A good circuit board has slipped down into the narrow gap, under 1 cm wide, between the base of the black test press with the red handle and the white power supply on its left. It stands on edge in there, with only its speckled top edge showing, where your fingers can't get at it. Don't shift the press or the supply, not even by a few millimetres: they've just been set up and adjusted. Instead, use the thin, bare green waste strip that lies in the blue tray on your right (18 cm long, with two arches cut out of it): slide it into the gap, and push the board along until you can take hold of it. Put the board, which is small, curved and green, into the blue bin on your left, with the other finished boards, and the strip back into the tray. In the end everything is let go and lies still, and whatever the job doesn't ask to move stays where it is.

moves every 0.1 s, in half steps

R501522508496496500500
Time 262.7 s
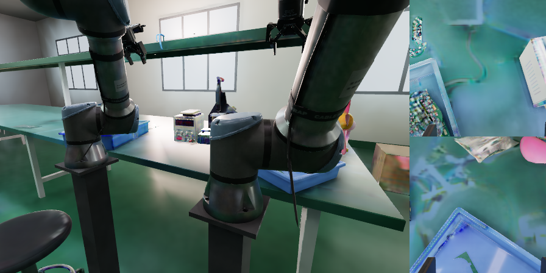C514 R575474436522589541588501452087 L415474522522589540589500453088

R502584528484486499500
R502674548468470500500
R502772552452454502500
R501740542458460503500
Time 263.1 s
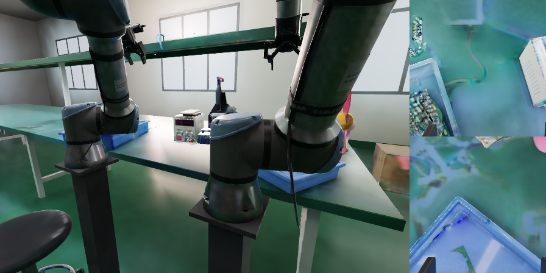C514 R576491441518593533592496461087 L415474522522589540589500453088

R495796518449450508500
R494722504463462507500
R486766475457454511500
R486700473467464510500
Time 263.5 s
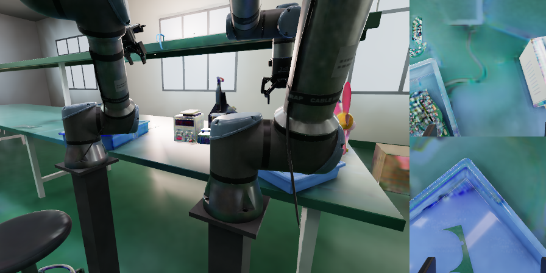C514 R575522443510598518598493480087 L415474522522589540589500453088

R480730448463458513500
R473726430463458515500
R473698428467464516500
R480642442477474512500
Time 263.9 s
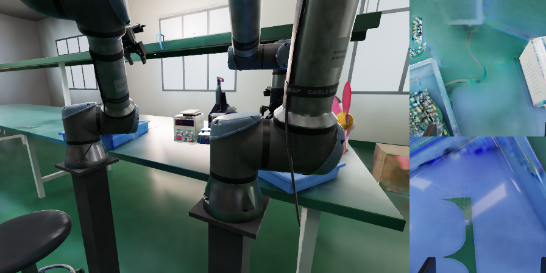C514 R572548436503600504600497497087 L415474522522589540589500453088

R487588459485484509500
R492546477494492506500
R497522488
R498510494
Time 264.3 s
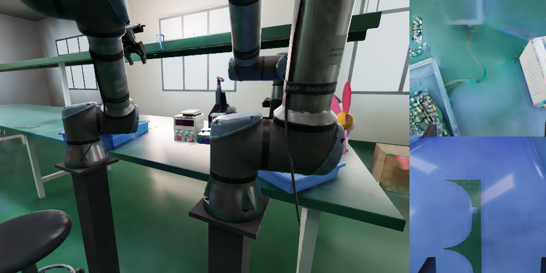C514 R571556433500600500600500502087 L415474522522589540589500453088

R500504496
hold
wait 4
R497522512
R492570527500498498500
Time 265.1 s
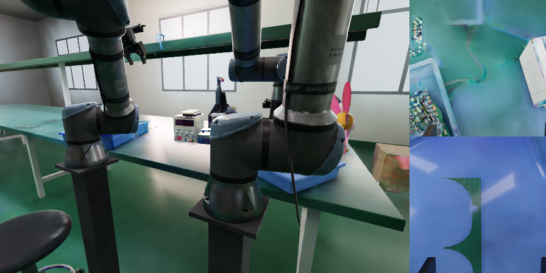C514 R571557432499600500600501503087 L415474522522589540589500453088

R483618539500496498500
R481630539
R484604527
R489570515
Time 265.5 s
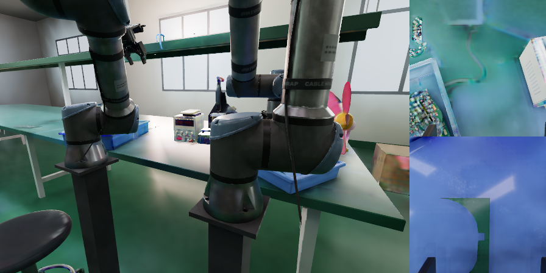C514 R569570437500600500600500504087 L415474522522589540589500453088

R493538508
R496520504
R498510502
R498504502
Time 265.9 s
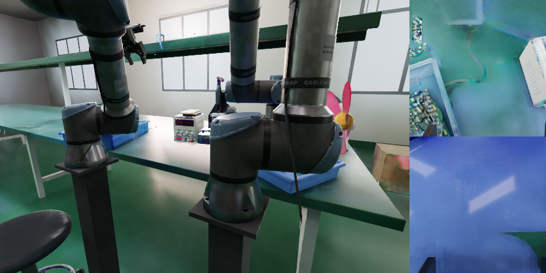C514 R569574437500600500600500504087 L415474522522589540589500453088

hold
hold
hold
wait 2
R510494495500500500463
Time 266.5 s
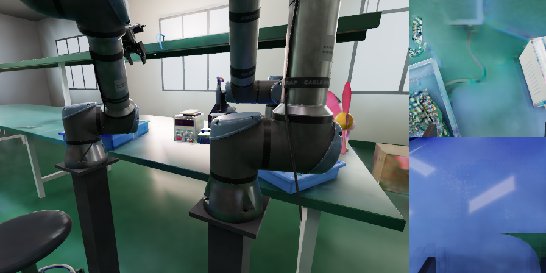C514 R568574438500600500600500504087 L415474522522589540589500453088

R519490493500500500463
R527488490500500500463
R533486488
R527488490500500500474
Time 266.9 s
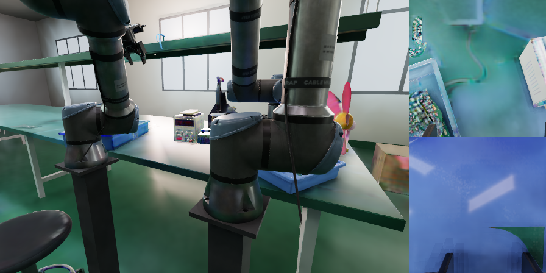C514 R571573436500600500600500504055 L415474522522589540589500453088

R529490490500500500489
R527492492
R525494492
R525496492
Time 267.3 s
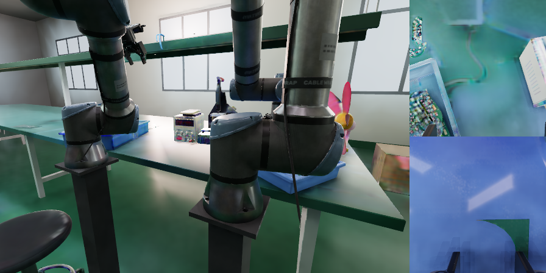C514 R574572435500600500600500504050 L415474522522589540589500453088

R525498492
R523500492
R521500493500498500500
R518502495
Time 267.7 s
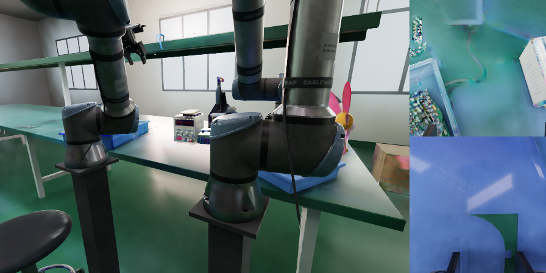C514 R576572434500600500600500505050 L415474522522589540589500453088

R518504495
R516504495
R516504497
R514504497
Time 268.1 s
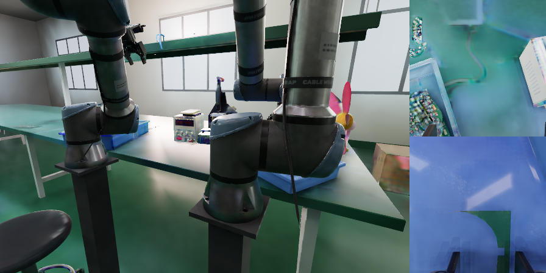C514 R578572433500600500600500505050 L415474522522589540589500453088

R512504497
R510504497
R510502499
R510502499
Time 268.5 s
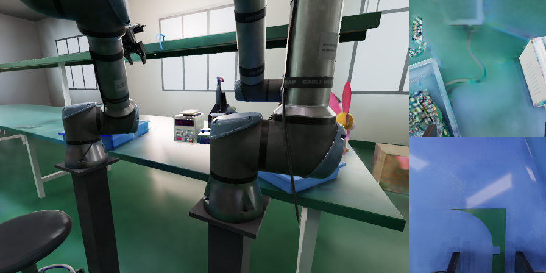C514 R579573433500600500600500505050 L415474522522589540589500453088

R510502499
R510502499500498500500
R510502499
R508504499
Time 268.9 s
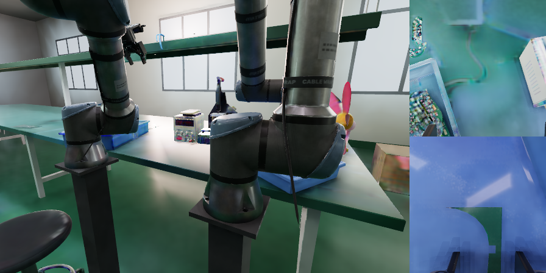C514 R580573433500600499600500506050 L415474522522589540589500453088

R508504499
R508504499
R510502499
R510502499
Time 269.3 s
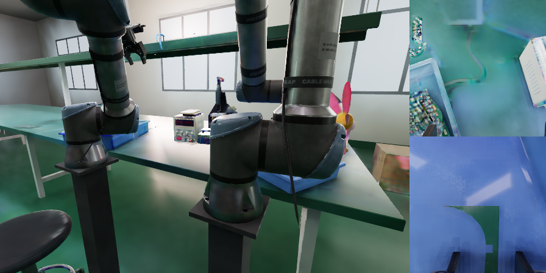C514 R581574432500600499600500506050 L415474522522589540589500453088

R508502499
R506502498
R506500500
R504500500
